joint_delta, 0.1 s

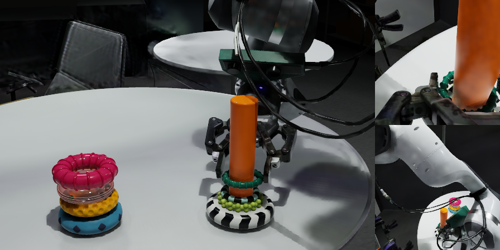R joints -29 54 -21 -89 50 81 21, 457 -233 75, -1 88 -48, 100 -1 -3, 65. Camera 323 539 456, 26 -90 -36, -96 -27 0

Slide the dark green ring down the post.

R500511503505503518483459
